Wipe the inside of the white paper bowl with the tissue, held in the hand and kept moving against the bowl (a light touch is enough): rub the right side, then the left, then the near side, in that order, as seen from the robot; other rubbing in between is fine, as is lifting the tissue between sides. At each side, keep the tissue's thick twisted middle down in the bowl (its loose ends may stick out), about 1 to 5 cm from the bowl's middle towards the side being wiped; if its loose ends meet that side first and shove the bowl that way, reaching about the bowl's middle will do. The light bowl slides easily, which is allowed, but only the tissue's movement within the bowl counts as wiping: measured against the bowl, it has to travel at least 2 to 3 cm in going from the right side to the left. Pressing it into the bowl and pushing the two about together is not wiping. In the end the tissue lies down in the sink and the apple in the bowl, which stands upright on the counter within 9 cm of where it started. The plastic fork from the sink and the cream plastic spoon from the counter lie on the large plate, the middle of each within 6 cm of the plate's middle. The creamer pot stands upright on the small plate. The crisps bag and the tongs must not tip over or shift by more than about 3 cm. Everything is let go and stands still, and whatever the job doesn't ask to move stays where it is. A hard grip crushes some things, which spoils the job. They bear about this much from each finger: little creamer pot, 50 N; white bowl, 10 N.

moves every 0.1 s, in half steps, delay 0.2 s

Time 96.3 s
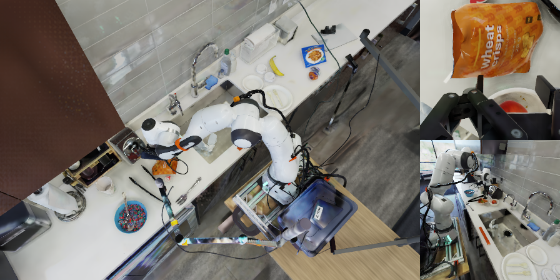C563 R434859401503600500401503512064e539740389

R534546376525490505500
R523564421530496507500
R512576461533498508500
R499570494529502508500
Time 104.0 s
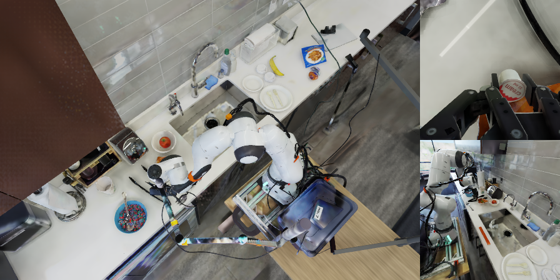C563 R444872375503597524400502505034e539740374

R656460623496526506490
R650476642496526506490
R642488648496524506490
R635494647498522505490
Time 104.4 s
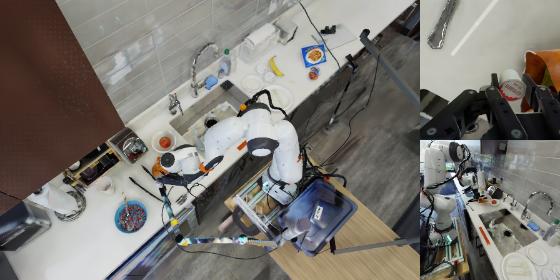C563 R461866390506597524401502515034e551730378

R626496645498520505490
R623494642498518505490
R619494644500516504490
R618492645500516504490
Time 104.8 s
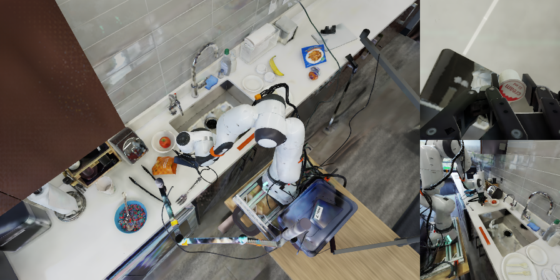C563 R480866414508597521404502528034e561724384

R615494644502514504490
R613494645502514504490
R612496643502514504490
R610496644502516504490
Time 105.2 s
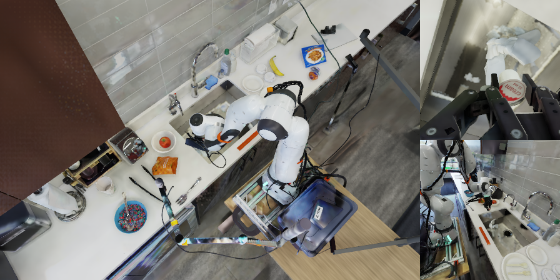C563 R494866435510598519407502537034e567722389

R610498644504516503490
R608500643504516503490
R603502643502516504490
R599506647501516502490
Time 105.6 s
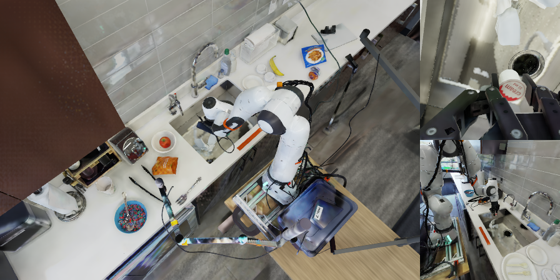C563 R514866462512598518412502548034e571722395

R593508655501516502490
R591512658502516499490
R590514661504518498490
R591516663504518498490
